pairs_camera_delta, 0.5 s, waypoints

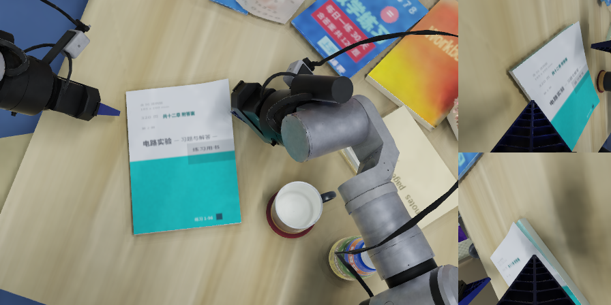R 12 -74 1003, -41 -20 89, 64 63 44, 0. L -202 -73 999, 63 12 76, 72 26 -64, 0. Camera 1010, 0 -22 -98

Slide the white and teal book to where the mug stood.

R: position x=+9 y=-14 z=+3 rotation rx=+0.3 ry=-0.5 rz=+2.6 | L: position x=-6 y=+6 z=+0 rotation rx=-0.1 ry=+0.0 rz=+0.1
